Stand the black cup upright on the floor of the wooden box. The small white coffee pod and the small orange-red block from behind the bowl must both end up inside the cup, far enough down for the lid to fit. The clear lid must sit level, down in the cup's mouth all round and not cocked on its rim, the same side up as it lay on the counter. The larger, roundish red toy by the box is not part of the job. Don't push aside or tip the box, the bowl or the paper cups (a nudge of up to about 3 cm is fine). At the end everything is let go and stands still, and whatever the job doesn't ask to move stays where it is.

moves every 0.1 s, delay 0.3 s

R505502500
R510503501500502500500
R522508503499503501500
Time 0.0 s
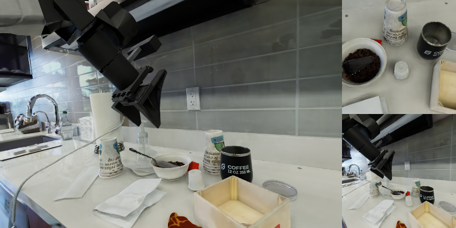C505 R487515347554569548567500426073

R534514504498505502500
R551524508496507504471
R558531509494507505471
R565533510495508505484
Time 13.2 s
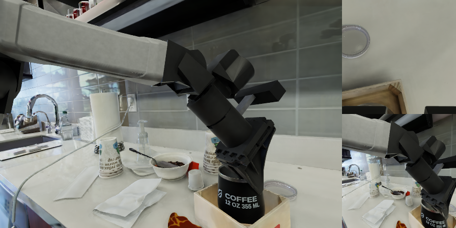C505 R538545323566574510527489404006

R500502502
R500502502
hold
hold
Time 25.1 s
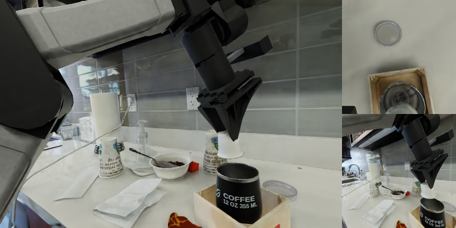C505 R527522332548586519535501406030

R498494499
R499494500
R499494500501499498490
R499494500
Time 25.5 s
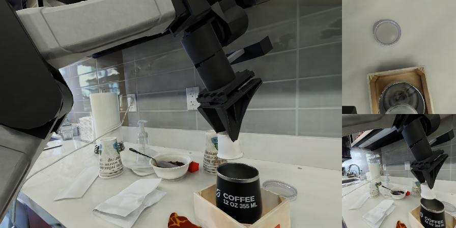C505 R527522331547586518535501406030

R500495500501499498504
hold
R502503501
R501505501499500501490
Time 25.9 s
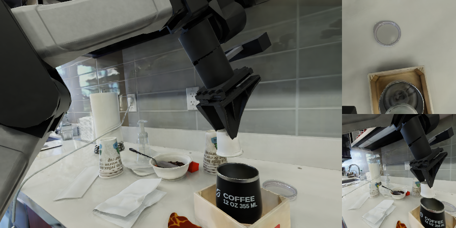C505 R527520331549585519535501406030

R500505501
R500505501499500502504
R503509501
R506513502
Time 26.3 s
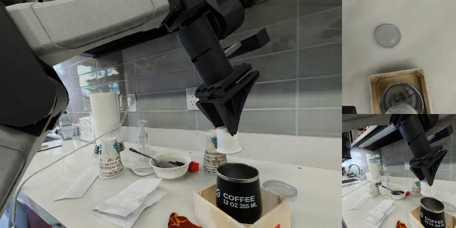C505 R527519331550584519535501406030

R511522504498500504490
R514531505497500507490
R515542505497500507504
R513548504497500507500
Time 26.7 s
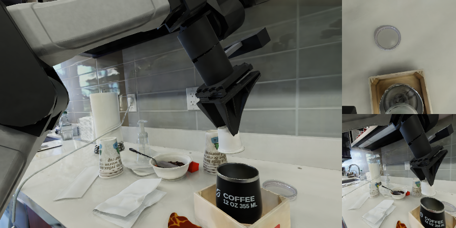C505 R528519332551584520535501406030

R506550502497500507500
R501546500497500507490
R499535499498500505490
R499524499499500504504
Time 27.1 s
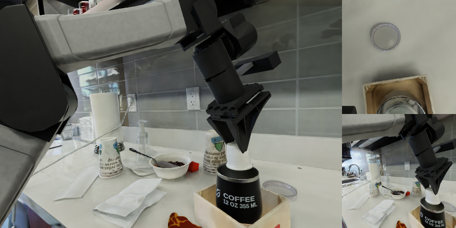C505 R532531333547586518535501406030

R499516499499500503500
R500512500499500503500
R499511500499500503490
R500512500499500503490
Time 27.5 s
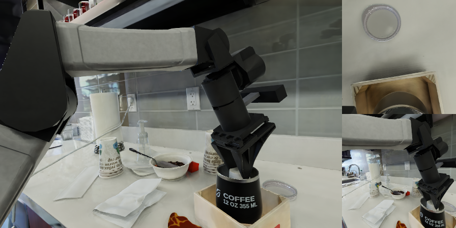C505 R533543333542590516535500406030

R500513500499500503504
R500513500499500503500
R499513500499500504500
R499513500499500504490
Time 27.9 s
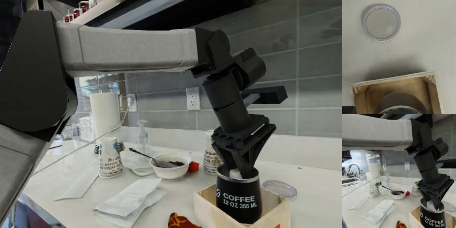C505 R533543333542590516535500406030

R499513500499500503490
R499513500499500503504
R500512499499500503500
R501508500
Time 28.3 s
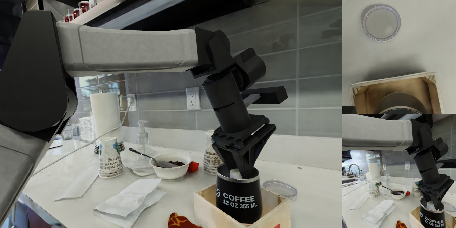C505 R533543333542590516535500406030

R501504500499500501490
hold
R500498501500500500504
R500497501
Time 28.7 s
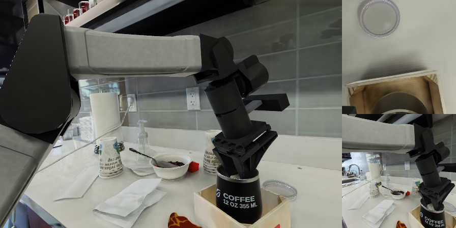C505 R533547333539591514534500406030

R500497501
R501497501500500499490
R501497501
R501497501500500499504
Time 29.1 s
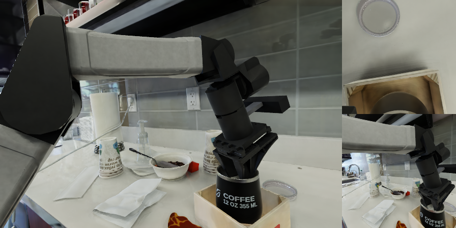C505 R533547333539591514534500406030

R501497501
R501497502
R500498502501499499490
hold
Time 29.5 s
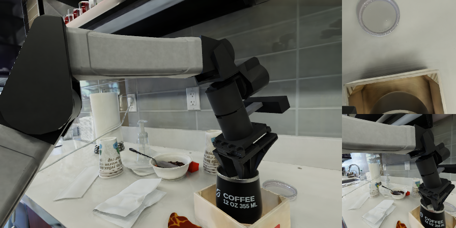C505 R533547333539591514534500406030

R499500501500500500504
hold
R500500500500500500514
R500500500500500500511
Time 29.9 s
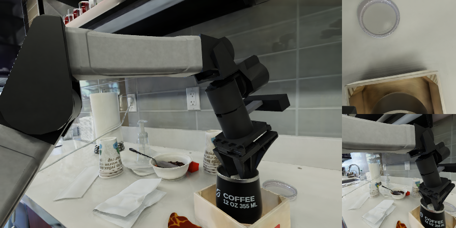C505 R533546333539591514534500406030

R500500500500500500506
hold
hold
hold
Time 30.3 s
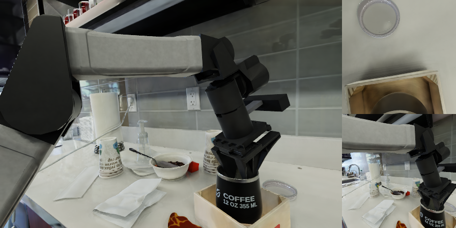C505 R533546333539591514534500406042

hold
R499494500501500499500
R499489499501500497500
R496472498503500494500
R493455497505500490500
R489444502507498488500
R485439508507496487500
R481454522508492491500
R477470537508487496500
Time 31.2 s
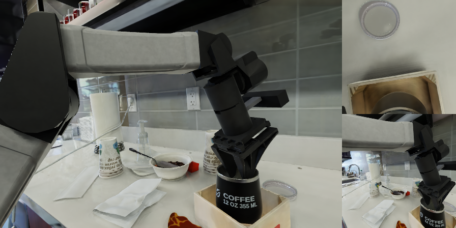C505 R533542333542589516534500406039

R470481557509481501500
R467483568510478503500
R470493570510478504500
R472509566508479507500
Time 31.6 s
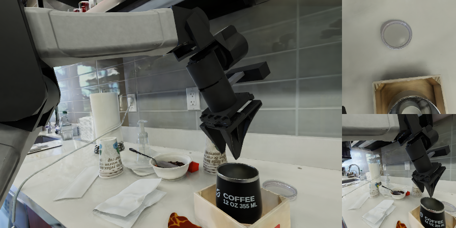C505 R528532339547585524541503409039

R472528561506481509495
R472537561506481509495
R473536556505483508500
R472539548503484509500
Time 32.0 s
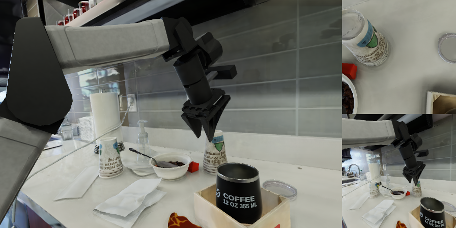C505 R520530361537583542560513421038

R479533533501488508500
R485525522501492506500
R491515511500495504500
R493509506500497502500
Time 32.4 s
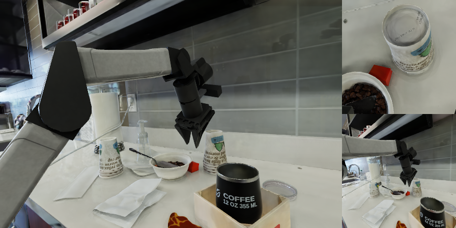C505 R514539379524581553572521434033

R494508504499498502500
R494509503499498502500
R494509503499498502500
R494509502499498502500
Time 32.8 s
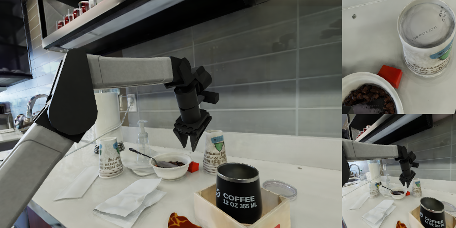C505 R512542383520581555574524437033

R495508502
R497505501
R499502501
hold
hold
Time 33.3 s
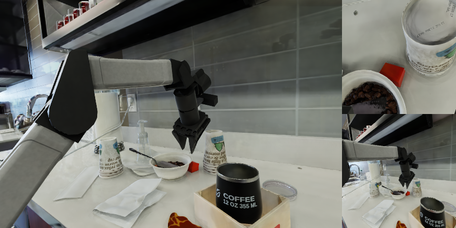C505 R511543383518582554575524438033

hold
hold
hold
hold
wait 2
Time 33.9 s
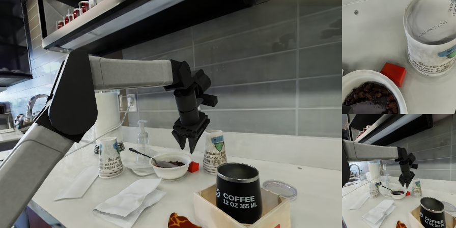C505 R511544383518582554575525438033

R502505501502501501500
R504509502504501502500
R502517504505501505500
R501517507508501506500
R500516506506501506500
R498514501503502507500
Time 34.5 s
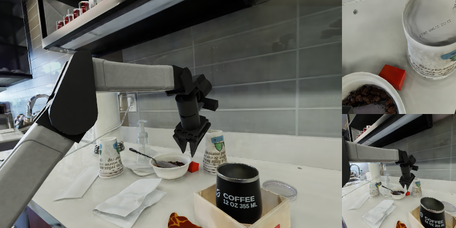C505 R512548385517581556575526439033

R502509499502503505500
R503511497500504505500
R504511496499504504500
R505509495499504503500
